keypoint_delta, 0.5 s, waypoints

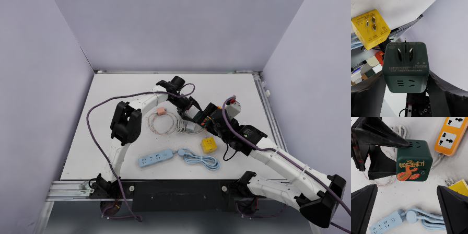R 142 656 369, -12 60 79, 82 51 -25, 84. L 113 713 433, 77 58 -27, 61 -55 57, 58. Camera 853, 0 86 52, 100 0 0

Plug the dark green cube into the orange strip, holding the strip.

R500499500504502500496498502 L497486503482510478534470526
